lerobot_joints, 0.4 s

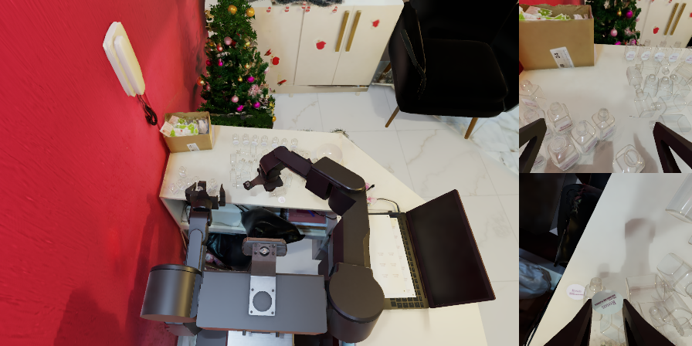R joints -68 9 86 -57 -47 66 65, 474 -19 68, 0 -3 -100, 89 46 -1, 28. L joints -3 -4 0 106 5 0 -32, 451 218 100, 94 -2 -33, -2 -100 0, 100. Camera -93 6 1211, 48 1 -88, 4 -100 1
{"right_j1.pos": -68.0, "right_j2.pos": 8.9, "right_j3.pos": 86.1, "right_j4.pos": -57.1, "right_j5.pos": -47.3, "right_j6.pos": 65.7, "right_j7.pos": 64.7, "right_grip.pos": 28, "left_j1.pos": -3.2, "left_j2.pos": -4.3, "left_j3.pos": 0.2, "left_j4.pos": 105.6, "left_j5.pos": 4.7, "left_j6.pos": 0.1, "left_j7.pos": -31.7, "left_grip.pos": 100}

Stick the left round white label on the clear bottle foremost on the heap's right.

{"right_j1.pos": -67.8, "right_j2.pos": 14.3, "right_j3.pos": 85.3, "right_j4.pos": -61.3, "right_j5.pos": -49.4, "right_j6.pos": 62.4, "right_j7.pos": 66.0, "right_grip.pos": 24, "left_j1.pos": -3.2, "left_j2.pos": -4.3, "left_j3.pos": 0.2, "left_j4.pos": 105.6, "left_j5.pos": 4.7, "left_j6.pos": 0.1, "left_j7.pos": -31.7, "left_grip.pos": 99}
